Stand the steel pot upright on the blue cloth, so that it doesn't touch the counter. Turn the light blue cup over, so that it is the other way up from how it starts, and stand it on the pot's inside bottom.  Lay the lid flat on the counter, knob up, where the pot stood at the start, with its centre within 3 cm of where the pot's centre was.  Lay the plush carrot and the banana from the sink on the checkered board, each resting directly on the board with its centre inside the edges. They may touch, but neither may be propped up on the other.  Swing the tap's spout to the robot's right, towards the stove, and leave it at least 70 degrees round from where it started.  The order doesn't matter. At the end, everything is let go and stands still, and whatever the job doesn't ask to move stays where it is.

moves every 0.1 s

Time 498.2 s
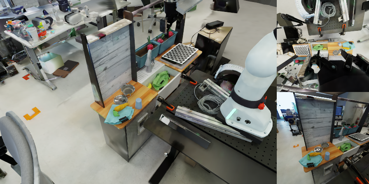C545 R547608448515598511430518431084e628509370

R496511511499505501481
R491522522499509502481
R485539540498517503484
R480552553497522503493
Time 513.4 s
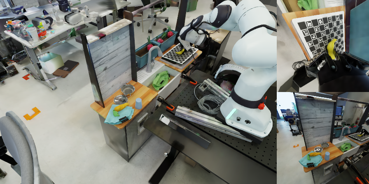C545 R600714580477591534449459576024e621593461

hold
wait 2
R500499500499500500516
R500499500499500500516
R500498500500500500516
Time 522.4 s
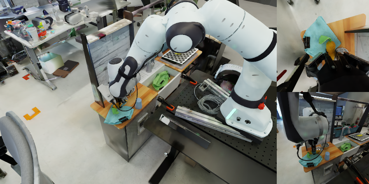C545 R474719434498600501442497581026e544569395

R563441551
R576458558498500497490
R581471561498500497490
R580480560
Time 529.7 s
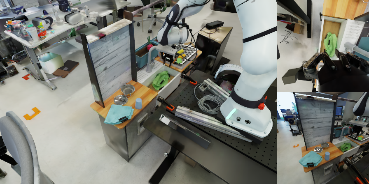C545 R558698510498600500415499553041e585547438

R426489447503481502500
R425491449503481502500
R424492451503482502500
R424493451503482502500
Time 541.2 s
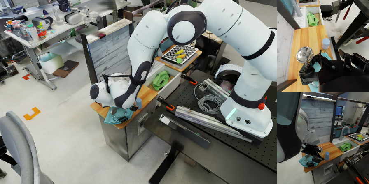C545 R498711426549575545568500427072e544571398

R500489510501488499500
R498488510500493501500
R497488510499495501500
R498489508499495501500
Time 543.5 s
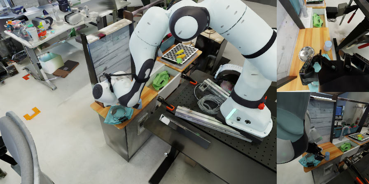C545 R498708429545575549574500433072e545567397

hold
hold
hold
hold
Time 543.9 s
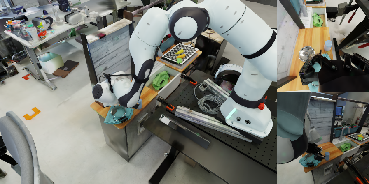C545 R498709429545575549574500433072e545567397

hold
R504506506
R507514512
R512523518
R515529522
R514531522
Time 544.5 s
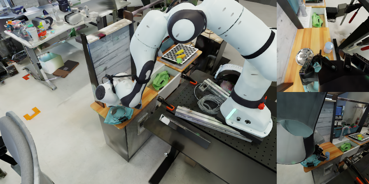C545 R502714433546574549574499433072e545571400

R513529521
R510523516
R507518513
R504512509
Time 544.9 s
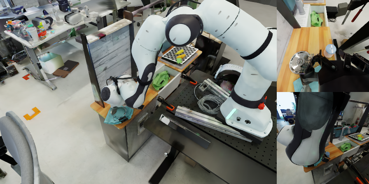C545 R506720437547574549574498432072e545574402

R502508506
R499504504
R498502503
R497501503501500502460
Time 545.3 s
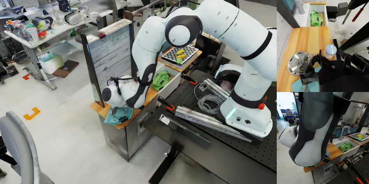C545 R507722438546574549574498432070e544575402

R498500503501500502460
R498501502501500502460
R499501502501500502460
R499501502501500502460
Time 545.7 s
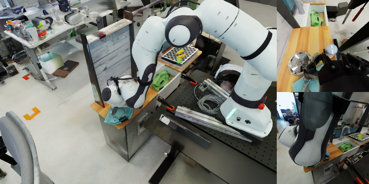C545 R506722438546574549573499432044e544575402

R499501502501500501460
R499501502501499501460
R499501501500499501460
hold
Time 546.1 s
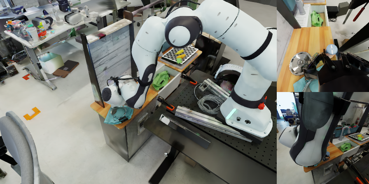C545 R506722439546574550574500433044e544575402

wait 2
R501501498
R502501498
R500485499495500504490
R499470500491500508490
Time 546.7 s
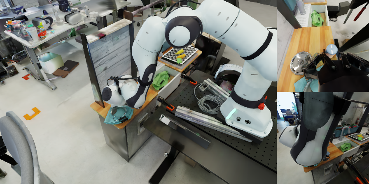C545 R505722439544575549574501433044e545574403

R498467500483500515490
R503464502476501520490
R507470501470500523490
R511477499467499525490
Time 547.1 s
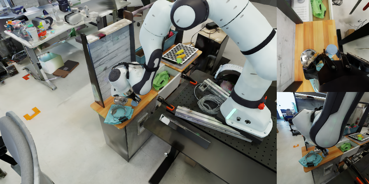C545 R500717441528589535573504432044e551563410

R511483496466499526490
R509487493465498526490
R505489491465498527490
R500490491465498528490
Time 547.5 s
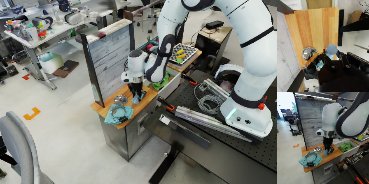C545 R503715443498600499573501432044e570560434

R495492492466498529490
R491494493465498531490
R486495493466499531490
R482494495468500532490
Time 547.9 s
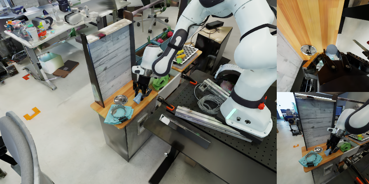C545 R505716442473591469573498432043e597573455

R480499496472499528490
R478503498476499525490
R477509499482499519490
R478512499486498515490
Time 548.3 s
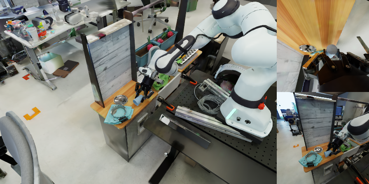C545 R505719441457577453572498431043e618594461

R480510500490498512490
R482506501493497509490e499527496
R485501504495497508490e495514498
R490500505496497506490
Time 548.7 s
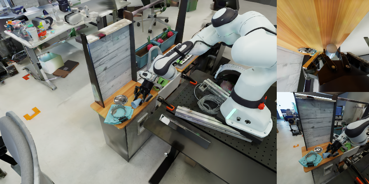C545 R501725440449568447571499430043e621605460

R492500506498496504490
R493501505499496503490
R493501505499496503490
R493501505500497503490e490500500
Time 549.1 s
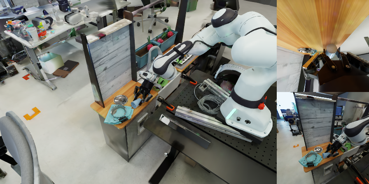C545 R501725440449567446572498430043e620606460

R493501505500497503490e490500500
R494501505500497502490
R495501506501496502490
R495501506501496502490
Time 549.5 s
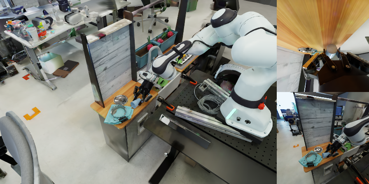C545 R501725440448565445572499431043e620606460

R496501505501497501490
R496501505
R497501505
R497501505
R497501505
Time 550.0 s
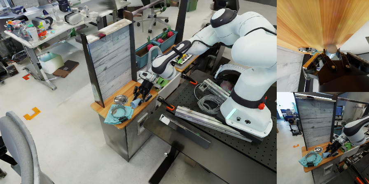C545 R500725440448565445572499431043e619606460

R497500505501498501519
R498500505501498501519
R498498505502498499519
R497494504503498498513e484481502
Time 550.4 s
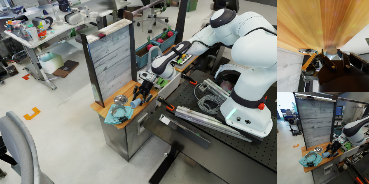C545 R500726441449566445573499431060e618605460

R496490502507498495505e475466503
R498487502511498492500
R501485501516497487500
R504483500519498482500
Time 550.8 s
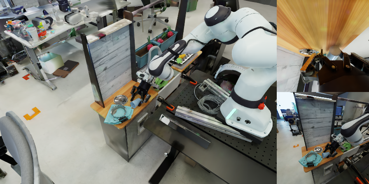C545 R498728441453574451573501432062e608599459

R507482499523499477500
R509481500526499474500
R509479501530499472500
R509477503532500470500
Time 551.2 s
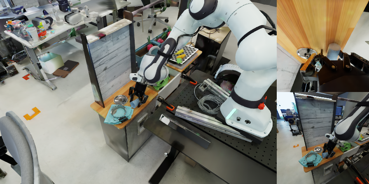C545 R498729440474592471575500433062e583580449

R509476504534501470500
R508477504535502470500
R510480503534503471500
R514485502533504470500
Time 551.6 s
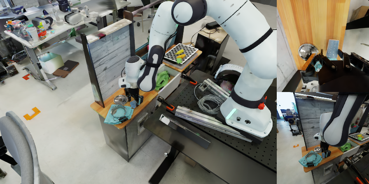C545 R497724439502600504576501435062e555566419

R515490504532505471500
R515495506530505472500
R515500509528504475500
R515506513526504477500
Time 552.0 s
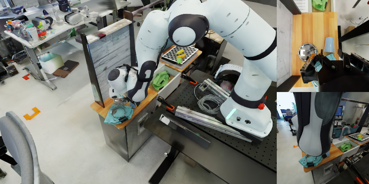C545 R497720436525592529576500435062e545566394

R515511515522504480500
R514513516520503483500
R513514516515503487500
R513514516512503489500
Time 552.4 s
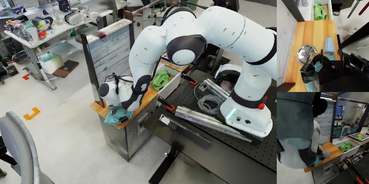C545 R497722437539580546576500435062e541576383

R514511515508504492500
R514507515506504494500
R515504514504504496500
R516502512504504496500
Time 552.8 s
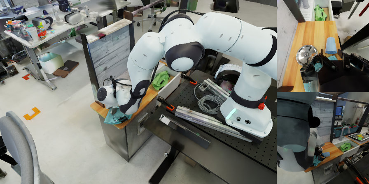C545 R496724438541577549576501435062e540581382

R517501510503504496500
R517502509503504496500
R514503508502503497500
R509503506
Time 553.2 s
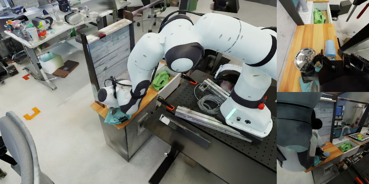C545 R499724439544574550574500433062e540581382

R505502503
hold
R499500498
R499500496
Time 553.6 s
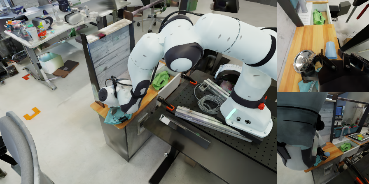C545 R500724441545574550574500432062e540582383

R499500496
R500500497
hold
hold
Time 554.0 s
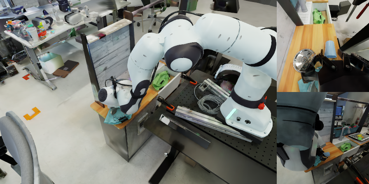C545 R500725440545574549574500432062e540582384

hold
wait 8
R501499500500500500460
R501499500500500500460
R501499500500500500460
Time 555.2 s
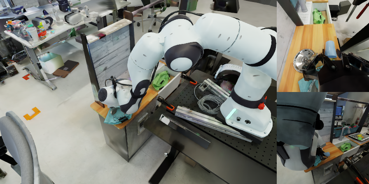C545 R500725440545574549574500432049e540582384

R501500500500500500460
R501484500500500500460
R501467500499500501460
R497455496492504508460
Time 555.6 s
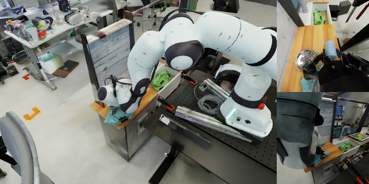C545 R499721441545575549574501432047e541578385

R495448492485508514490
R492449487477511522490
R492453484471513527490
R492458481470514531490
